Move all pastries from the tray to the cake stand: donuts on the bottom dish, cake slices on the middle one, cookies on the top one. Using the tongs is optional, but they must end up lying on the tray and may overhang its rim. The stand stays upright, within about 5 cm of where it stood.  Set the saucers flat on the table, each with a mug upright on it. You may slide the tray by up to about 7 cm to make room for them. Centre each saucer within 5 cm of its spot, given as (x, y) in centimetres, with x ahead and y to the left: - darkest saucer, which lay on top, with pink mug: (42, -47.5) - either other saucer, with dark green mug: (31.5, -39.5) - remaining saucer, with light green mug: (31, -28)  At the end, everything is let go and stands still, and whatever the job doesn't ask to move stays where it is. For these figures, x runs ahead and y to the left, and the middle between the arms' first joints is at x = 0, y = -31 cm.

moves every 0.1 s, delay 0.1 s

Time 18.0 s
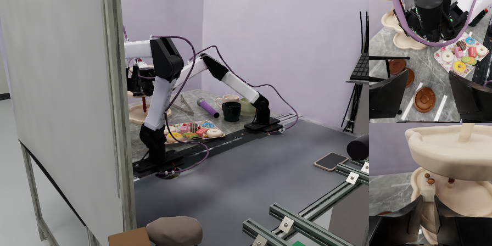C522 R437607636451502587587499549025 L442588566537532587592501460087

R494490501500499504515
R495491501500499504513
R497492501500500503500
R498495500
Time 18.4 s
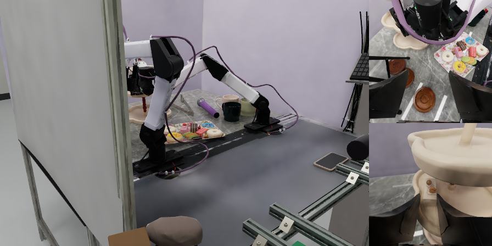C522 R435606636451501587587501549039 L442588566537532587592501460087

R499498500
hold
R501503500
R501503500
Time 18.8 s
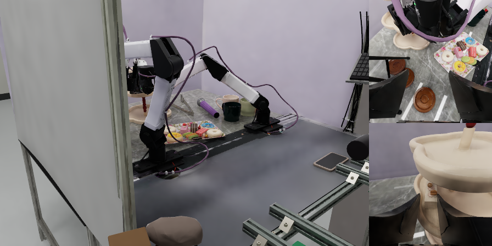C522 R435604636451500587587503549039 L442588566537532587592501460087

R501502500
R501502500
R501502500
R501502500
R501502500
R501502500
R501502500
R501502500
R501502500
R501502500
hold
R503495496
R505488492
R510482483
R516477477
R522474464
R527466454
R532459450499500504500
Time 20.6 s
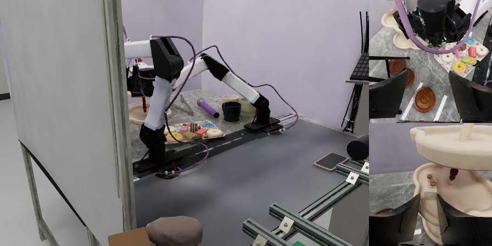C522 R438607631451502587587498549039 L442588566537532587592501460087

R535460451499500505500
R545462469497490503506 L504505504499496500500
R553466485495479501506 L507510509497493500500
R565467502493470500512 L520521513495487501490
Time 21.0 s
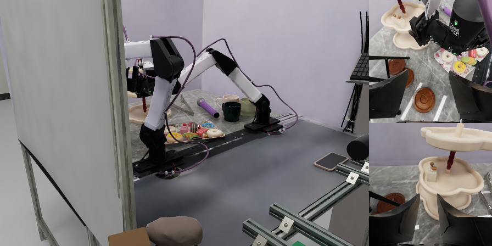C522 R448604616445503584583493555042 L443589567537532587592499461087

R565459509491464503508 L526525515493482503490
R566463511489460502513 L533534516492476504484
R566472508489458500508 L534537519492471504491
R568483502490455495513 L533538523494470503486
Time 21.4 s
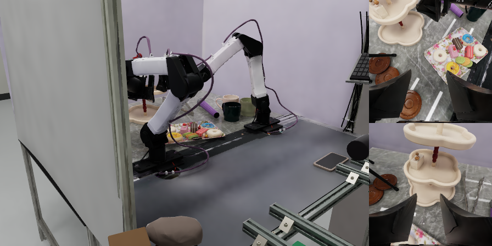C522 R470599621428512568567491573053 L457599568533539586593498465075

R572494497491453491508 L531535525497468503491
R573499494493453489512 L532532528499469502486
R574502491494453488507 L537530530501470502491
R571504488495454488511 L536525528503474502489
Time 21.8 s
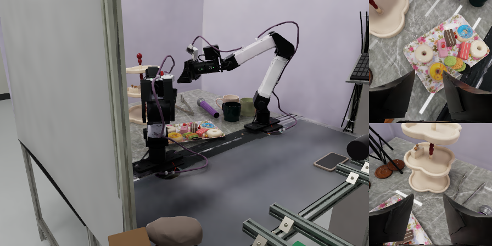C522 R497591630409520535536498593070 L482617570526553581596499470056

R569508485495455488506 L534522527503477501494
R565510486495458489510 L522512525505480500493
R562509486495461490506 L516502524508483498500
R551500489496468494507 L506491522510486497500
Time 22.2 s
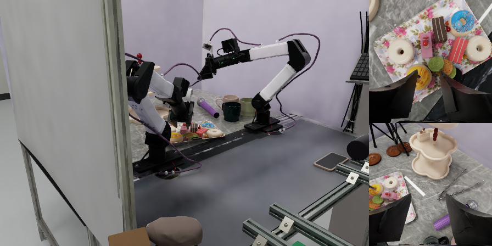C522 R519592638405530509510499600081 L497632571517564575597502476047

R540488491498473498500 L500482521512488496500
R526486490499479501500 L497481518511491497500
R517488490499483501500 L496483515510492498500
R509490486499487502500 L497484514509494498500
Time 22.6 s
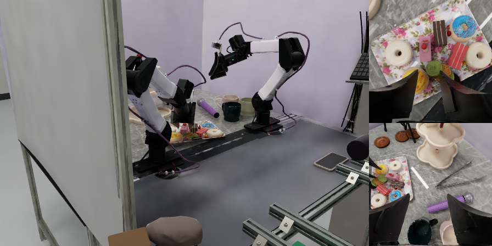C522 R531591642406535495495501600085 L499632573513563577598502482046

R504489486499490503500 L497485513509494498500
R501490486499493503500 L497487511507495498500
R500489488499494503500 L498490508506496499500
R500488490499495504500 L499493505503498499500
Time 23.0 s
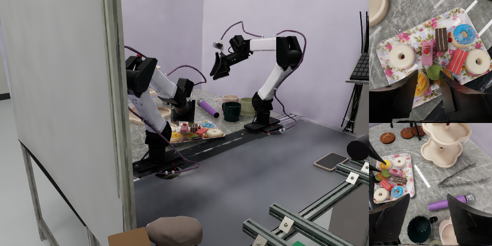C522 R533591641407536488488502599085 L498630576510558581599501487046

R500488491499496504500 L499496502
R499489492499496503500
R500492495500498502500
R500495497
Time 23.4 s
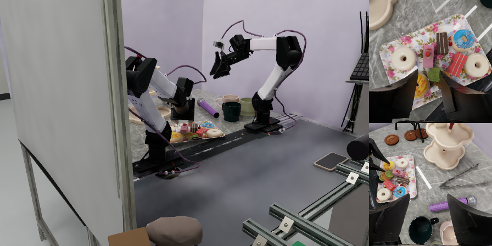C522 R533589640407534485485502599085 L498628577509556583599501488046

R500498498
hold
hold
R500502501
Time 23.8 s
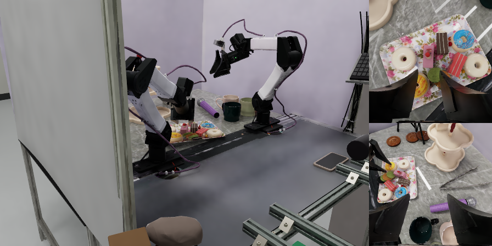C522 R533588639407533484484501599085 L498628577509555583599501488046

R500502501
R500502501
R500502501
R500502501
R500502501
R500502501
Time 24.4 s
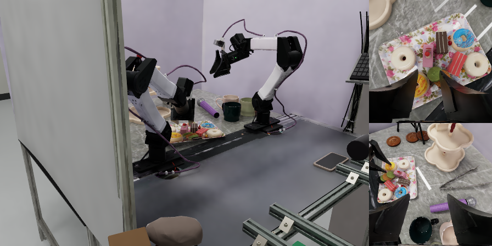C522 R533588639407533484484501599085 L498629576510556582599501488046

R500502501
R500502501
R500502501 L502504513503501497500
R500502501 L503510524505502494500
R500502501 L502519527504502495500
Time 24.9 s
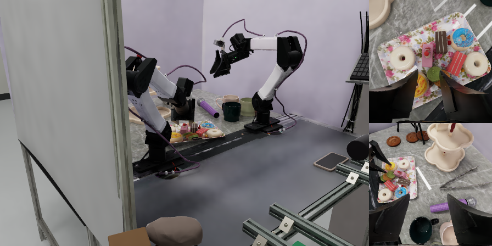C522 R533588639407533485484502599085 L498629577511556582599499487046

R500502501 L500525524503502496500
R500502501 L501525515502503498500
L501517513504503498500
L501513512504502499500
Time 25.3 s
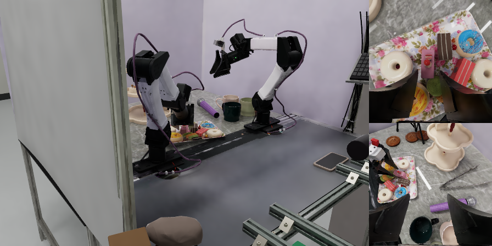C522 R533588639407533485485502599085 L498638583513558580599496487046

L499514509503502500500
L498510505
L497506502
L496502500
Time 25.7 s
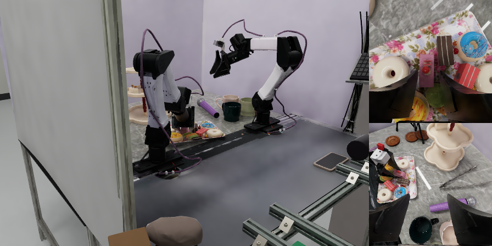C522 R533588639407533485485502599085 L499641586514557581599496486046

L495503499
L495505497501500501494
L494505496501500501494
L495506496500500501488
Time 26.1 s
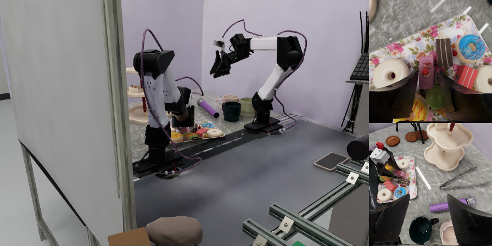C522 R533588639407533485485502599085 L499641587515555582599496485042

L497504498500500501488
L499501500500500500488
L500500501500500500488
L500500500500500500488
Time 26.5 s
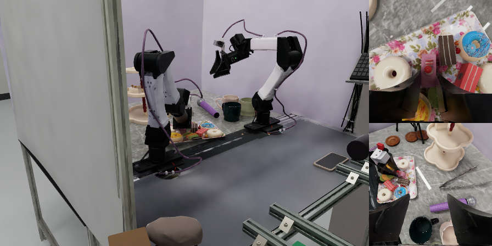C522 R533588639407533485485502599085 L498642586514556582599496485028

L500500500500500500488
L500500500500500500488
L500500500500500500488
L500500500500500500494
